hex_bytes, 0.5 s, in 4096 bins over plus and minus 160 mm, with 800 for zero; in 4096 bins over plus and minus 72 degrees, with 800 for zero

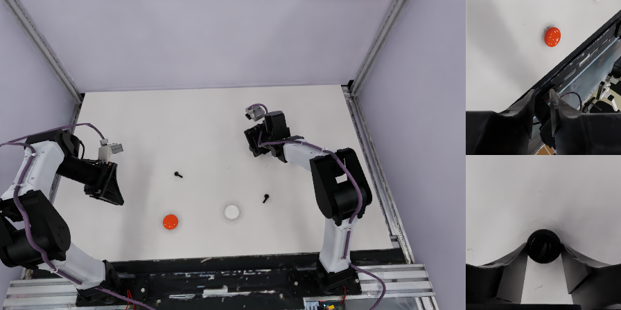R 89 878 559, -39 68 61, 83 -2 55, 49. L -333 778 303, 61 79 -4, 76 -60 -26, 21. Camera 918, 0 86 50, 100 0 0

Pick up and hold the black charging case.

7EE7FD8058007FB803ED2800800800800800800C13
